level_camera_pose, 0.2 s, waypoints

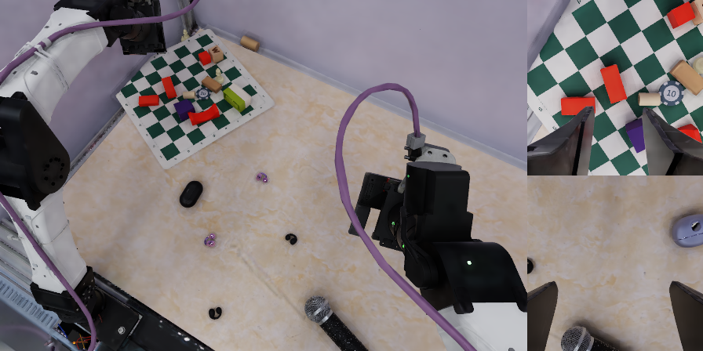R 216 562 158, 16 81 56, 97 0 -26, 87. L -247 586 571, -3 75 67, 100 -3 7, 37. Camera 753, 1 92 40, 100 -1 0
R554640289516581556597500474087 L438646393497575567600497507037

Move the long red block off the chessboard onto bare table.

R554640290517580557597498474087 L438659395483576563597500526036
